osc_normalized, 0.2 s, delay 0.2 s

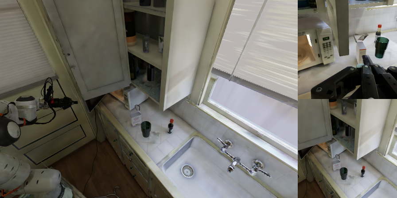R 457 244 366, 74 -62 -25, -65 -76 -3, 0. Camera 97 -627 1074, 64 39 -66, 52 -85 0

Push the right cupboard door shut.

[0.229, -0.053, 0.048, 0.001, 0.005, -0.022, 1.00]
